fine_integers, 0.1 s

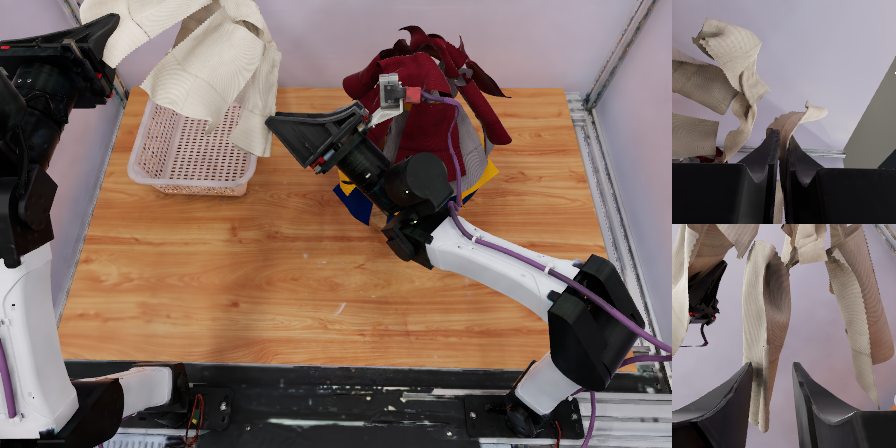R 294 91 443, 47 71 52, 78 -6 -63, 30. L 308 273 581, 100 -2 -2, 2 3 100, 5. Camera -161 -6 962, 50 3 -87, 3 -100 -2
29440,9101,44268,-10933,-863,-12075,2989,30770,27303,58055,12065,12193,11576,486

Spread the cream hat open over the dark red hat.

29524,9093,44723,-10972,-830,-12109,2988,30771,27307,58064,12061,12192,11580,0
